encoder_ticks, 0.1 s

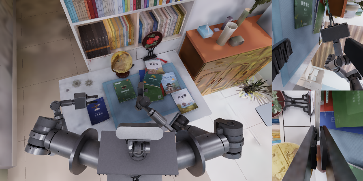R joints 130 -103 -125 -63 -48 74 144, 572 -50 122, 91 -13 -40, -41 -5 -91, 4. L joints 78 86 -116 -114 -64 98 -40, 398 334 159, 30 -91 -28, 19 -23 95, 68. Camera -146 24 1358, 47 -1 -88, 1 -100 2
3522,878,621,1326,1499,2892,3691,4,2934,3027,724,750,1321,3160,1589,68

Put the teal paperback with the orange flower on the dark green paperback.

3516,876,618,1314,1495,2900,3686,0,2934,3027,724,750,1321,3160,1589,68
